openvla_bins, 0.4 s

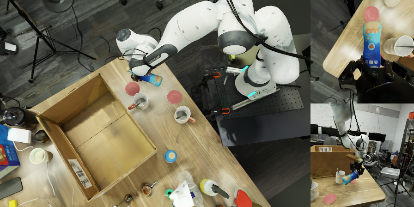R -74 -160 1222, 18 38 91, -37 88 -29, 59. Camera 1233, 0 -27 -96

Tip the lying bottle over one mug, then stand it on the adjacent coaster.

161 172 93 87 137 69 61
